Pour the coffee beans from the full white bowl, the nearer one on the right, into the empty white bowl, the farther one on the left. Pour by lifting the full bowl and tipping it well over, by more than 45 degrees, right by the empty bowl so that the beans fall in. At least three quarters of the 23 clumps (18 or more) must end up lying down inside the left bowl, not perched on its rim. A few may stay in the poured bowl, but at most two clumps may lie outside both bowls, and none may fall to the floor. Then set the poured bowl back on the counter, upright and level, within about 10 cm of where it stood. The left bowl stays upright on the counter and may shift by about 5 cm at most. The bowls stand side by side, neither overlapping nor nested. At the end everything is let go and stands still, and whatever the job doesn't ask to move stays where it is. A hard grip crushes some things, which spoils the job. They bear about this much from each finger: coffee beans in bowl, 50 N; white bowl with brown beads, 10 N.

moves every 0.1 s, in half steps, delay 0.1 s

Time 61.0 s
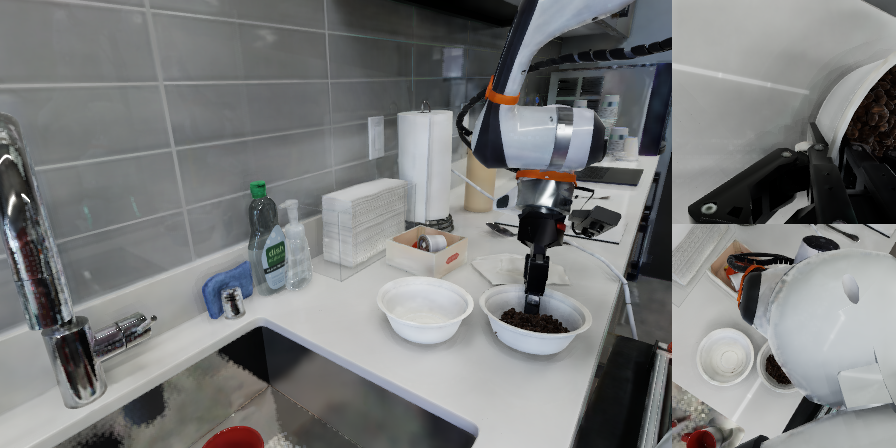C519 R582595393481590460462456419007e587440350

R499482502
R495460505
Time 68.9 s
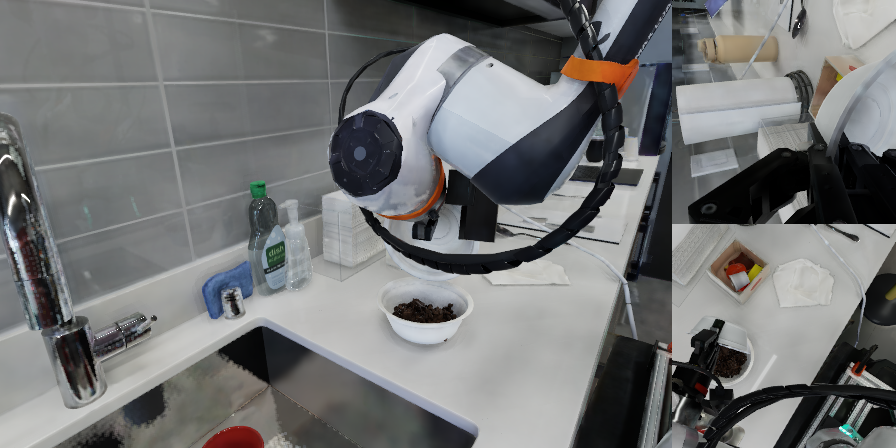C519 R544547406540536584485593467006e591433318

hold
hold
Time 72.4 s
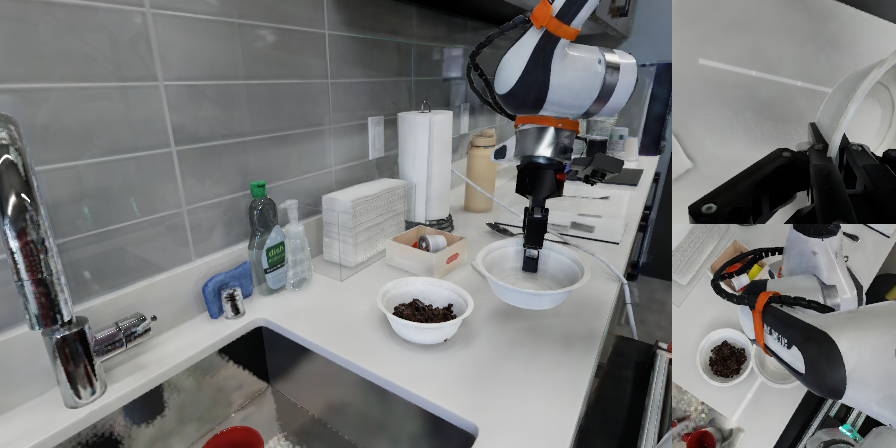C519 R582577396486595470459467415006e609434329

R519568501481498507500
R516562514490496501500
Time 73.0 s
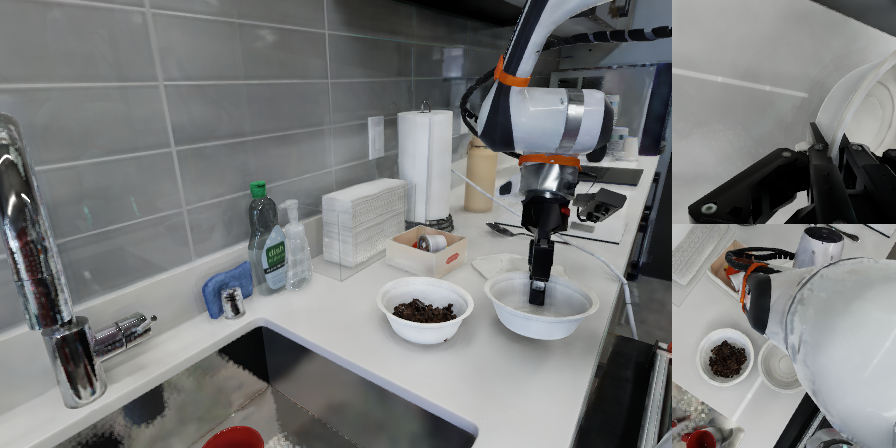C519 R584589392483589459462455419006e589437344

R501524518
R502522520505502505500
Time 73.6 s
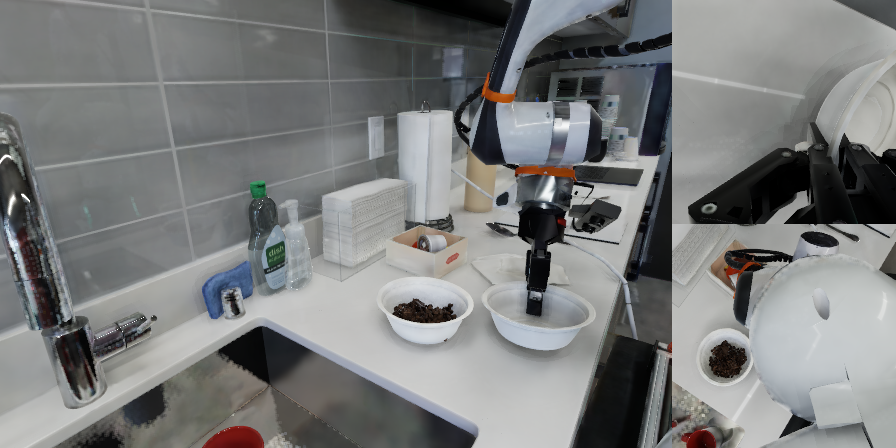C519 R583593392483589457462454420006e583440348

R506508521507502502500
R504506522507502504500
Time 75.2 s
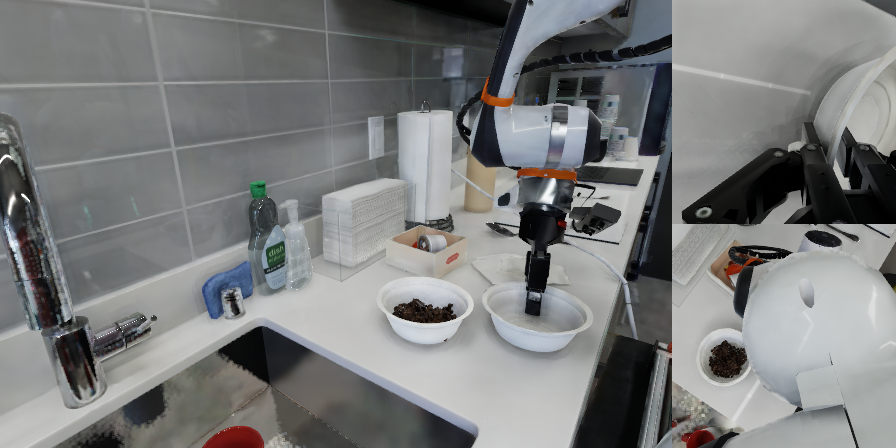C519 R584595395482590460462456419015e582441350

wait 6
R503490503
R504482507
R509460516500500500511
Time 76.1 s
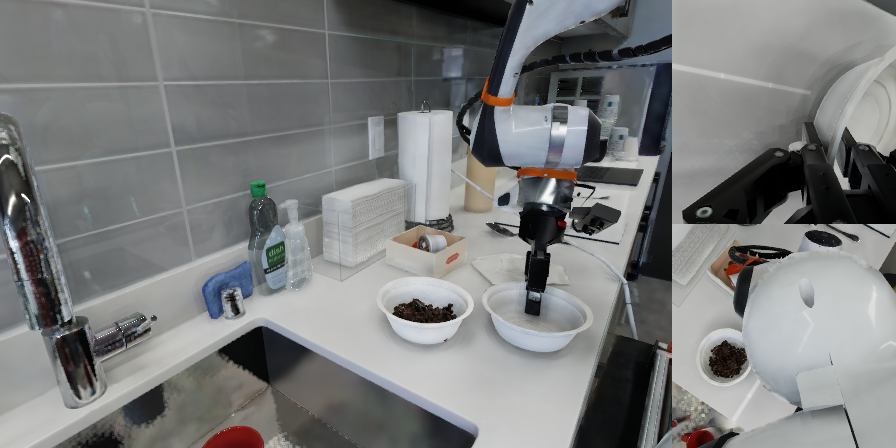C519 R584594395481590460462456419014e582441350

R514440521500500500511
R516412527498500501528
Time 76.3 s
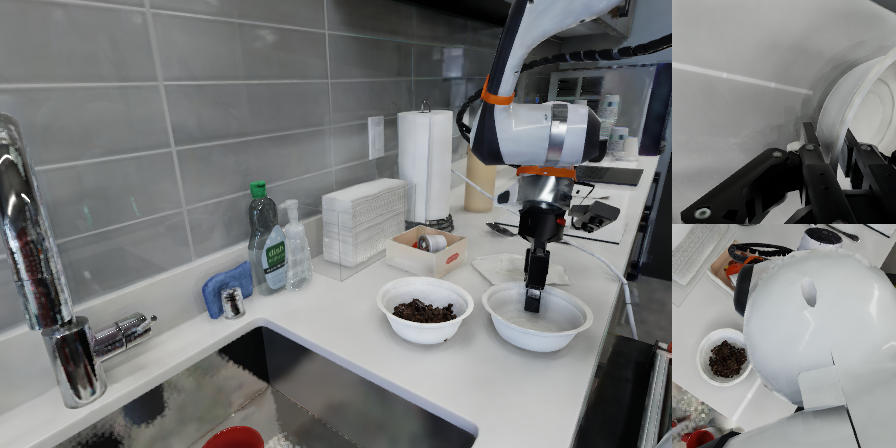C519 R585593397483590461462457418025e583440350

R513390530499502502520
R510366528499502502533
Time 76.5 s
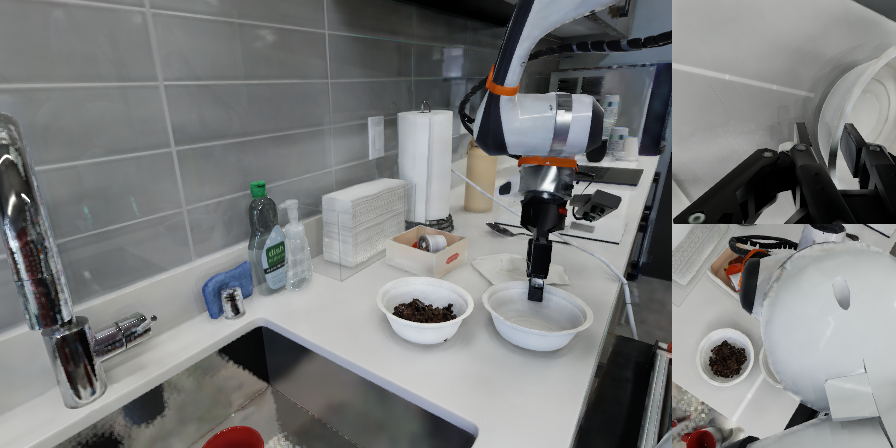C519 R587589400483590461463457418031e586439348

R509354524497504503524
R504354513497504503514
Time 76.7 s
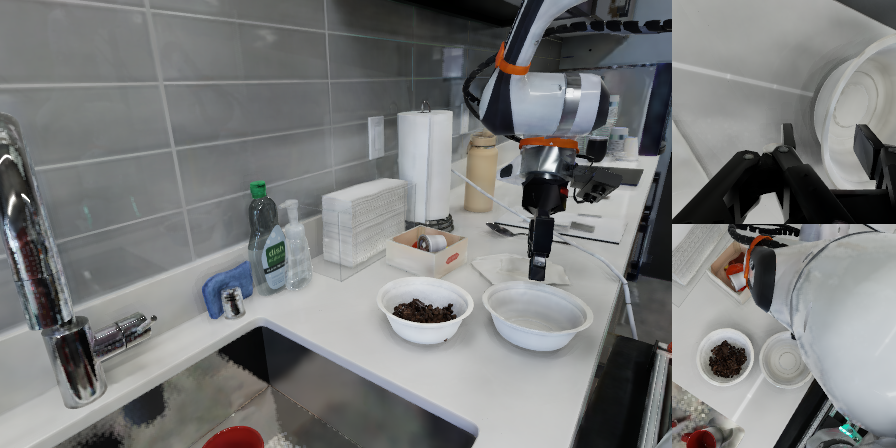C519 R588578404483590461463457417054e593437343

R504360505499504502505
R505400495
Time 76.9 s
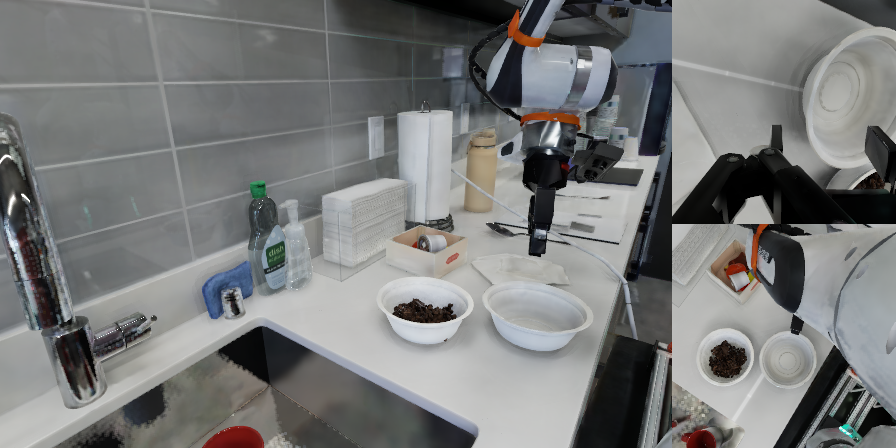C519 R588571406482590461463457418060e599435339

R505438488
R508468483
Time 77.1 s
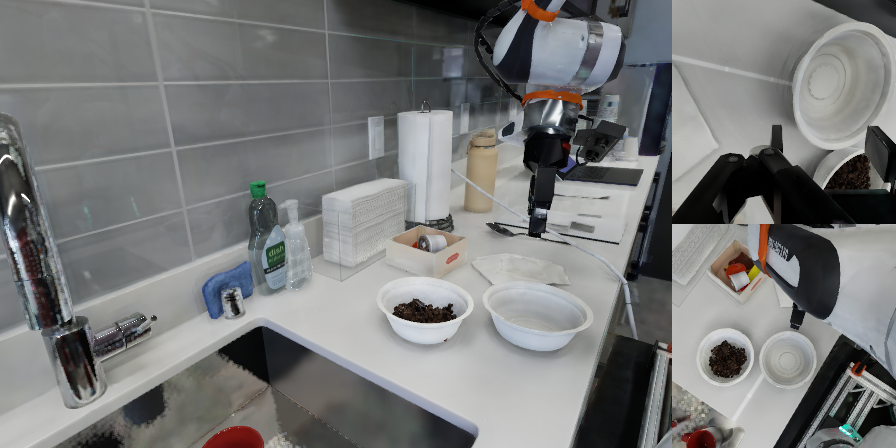C519 R588564407481590462464457417060e604434335

R509486481495502495500
R512494482495502495500
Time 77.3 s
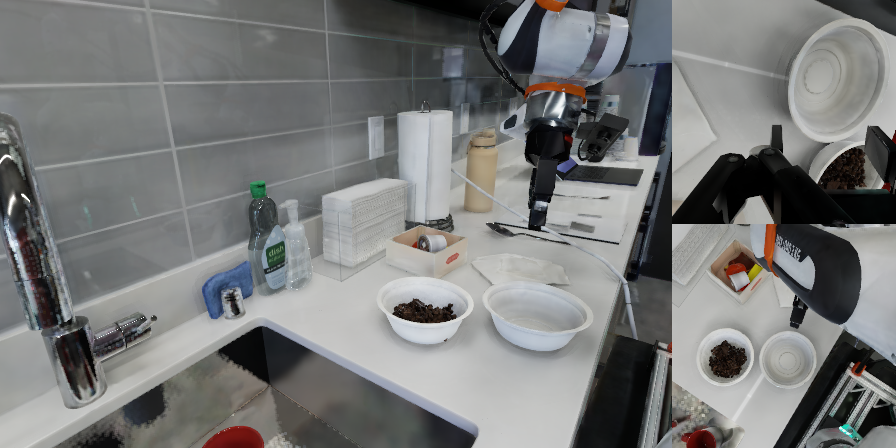C519 R587561407480590462464457417060e606434333

R512494482495500495500
R509494487
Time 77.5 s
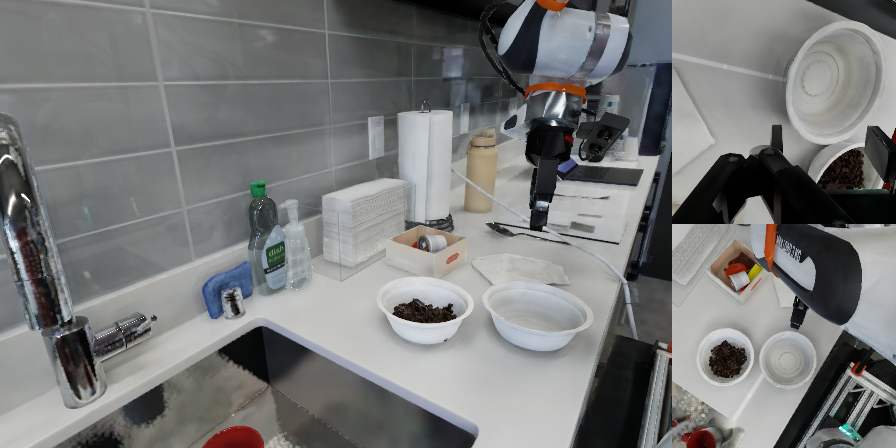C519 R588561406481590461463456418060e606434333

R504494491
R501494496
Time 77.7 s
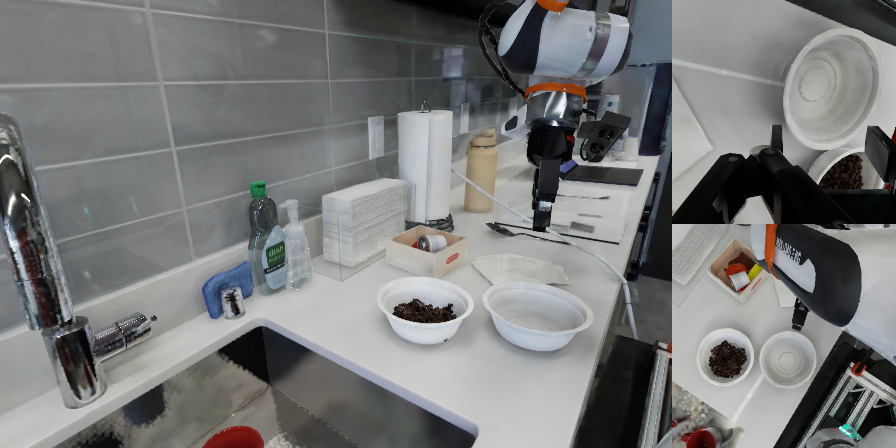C519 R589561405482590460463456418060e607434333

R499496498
hold
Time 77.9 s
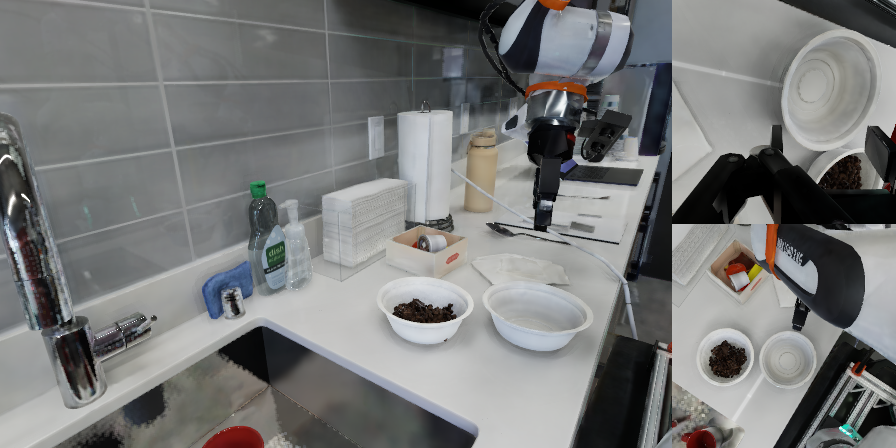C519 R589561405482590460462456419060e607434332

hold
hold
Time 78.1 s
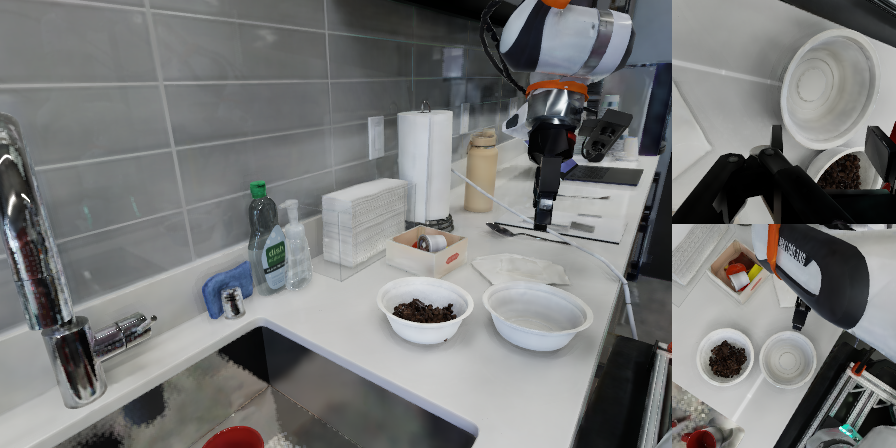C519 R589560405481590460462456419060e608434332

hold
hold
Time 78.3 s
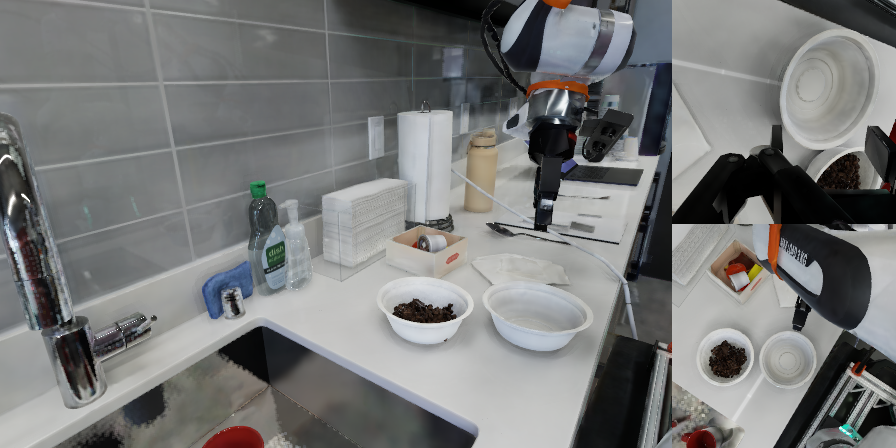C519 R589560405481590460462456419060e608434332

hold
hold
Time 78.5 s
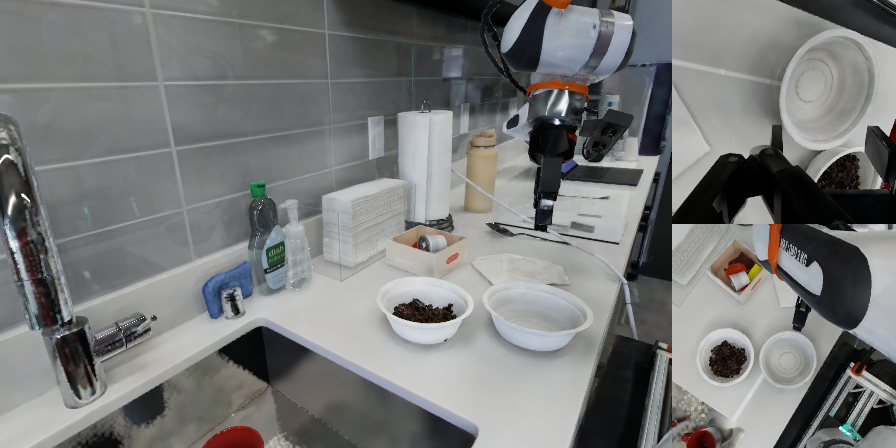C519 R589561405481590460462456419060e608434332

hold
hold
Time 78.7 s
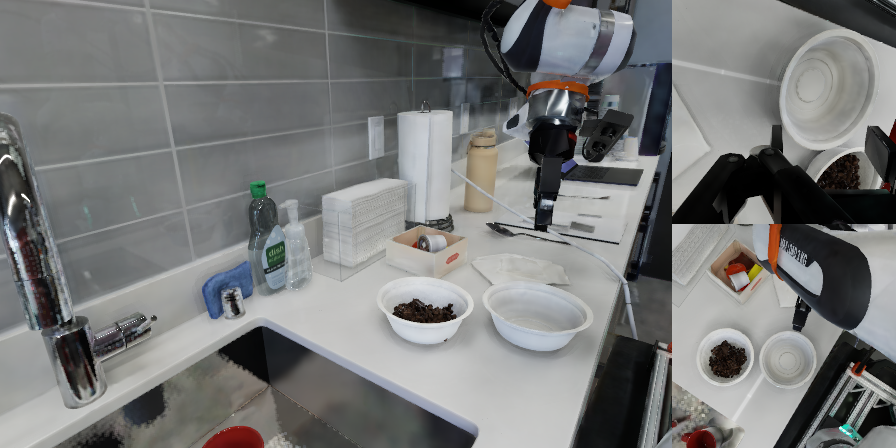C519 R589561405481590460462456419060e608434332

hold
hold
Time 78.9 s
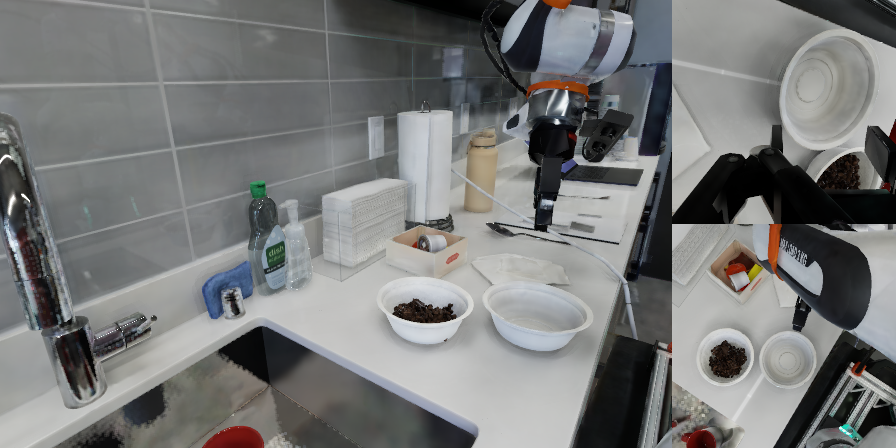C519 R589561405481590460462456419060e608434332

hold
hold
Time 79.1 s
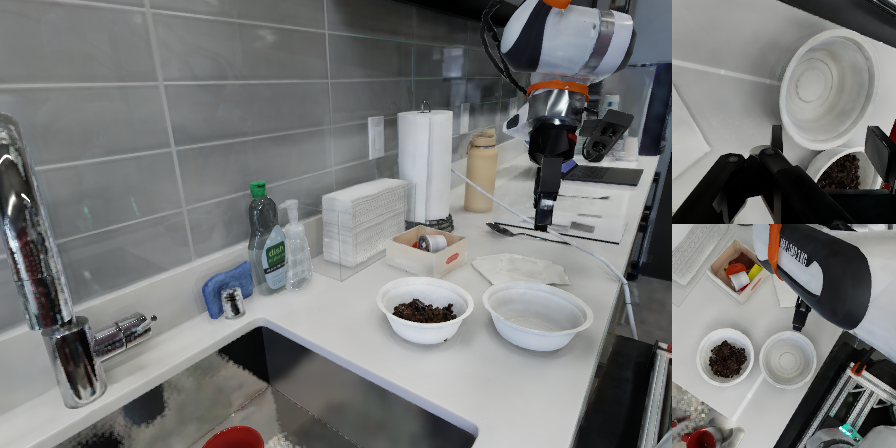C519 R589561405481590460462456419060e608434332

hold
hold
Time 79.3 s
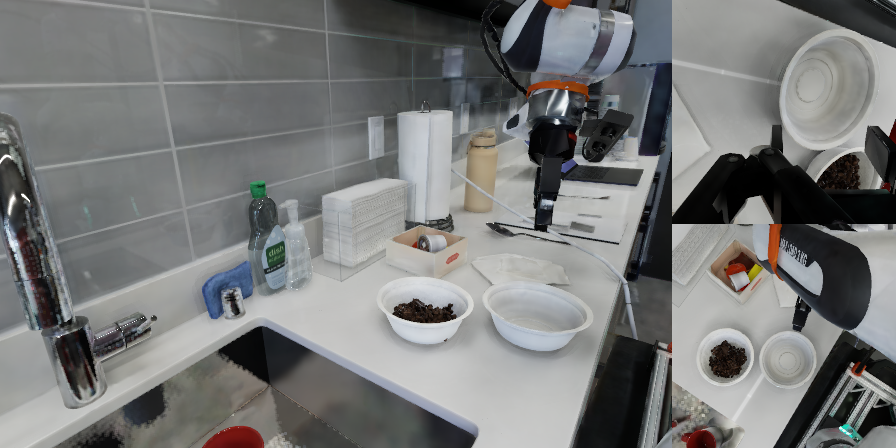C519 R589561405481590460462456419060e608434332

done
